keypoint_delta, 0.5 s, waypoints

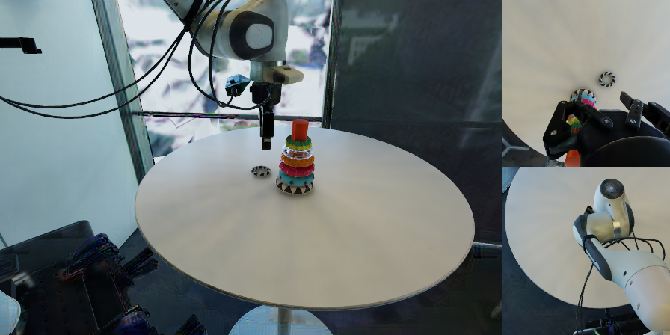R 32 278 687, -3 100 2, -4 -2 100, 88. Camera 394, -1 46 89, 100 2 0

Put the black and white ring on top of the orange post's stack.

R486601549511497495505502495
